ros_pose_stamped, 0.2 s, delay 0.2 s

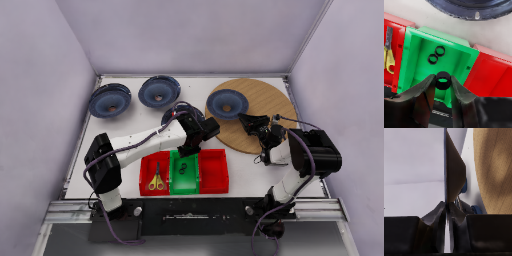R 382 -223 130, 93 35 -10, -9 -5 -99, 2. L 202 26 136, 35 17 -92, 34 -94 -5, 19. Camera -112 10 856, 51 -1 -86, -1 -100 0
right_pose: {position: {x: 0.3824, y: -0.2233, z: 0.1300}, orientation: {x: -0.615, y: 0.415, z: -0.387, w: 0.548}}
right_gripper: {position: 0.0019}
left_pose: {position: {x: 0.2025, y: 0.0262, z: 0.1358}, orientation: {x: -0.966, y: -0.163, z: -0.192, w: 0.056}}
left_gripper: {position: 0.0190}

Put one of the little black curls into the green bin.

right_pose: {position: {x: 0.3824, y: -0.2233, z: 0.1302}, orientation: {x: -0.615, y: 0.415, z: -0.387, w: 0.548}}
right_gripper: {position: 0.0001}
left_pose: {position: {x: 0.1461, y: 0.0379, z: 0.1142}, orientation: {x: -0.977, y: -0.117, z: -0.174, w: 0.040}}
left_gripper: {position: 0.0048}
